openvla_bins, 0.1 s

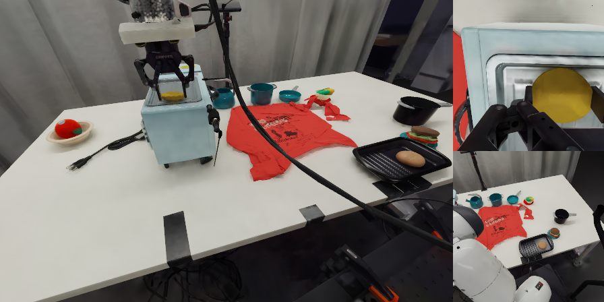R -149 -153 508, 3 76 64, -98 16 -15, 64. Camera 404, -3 -78 -62

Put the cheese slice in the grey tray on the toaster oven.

128 128 128 127 127 128 219
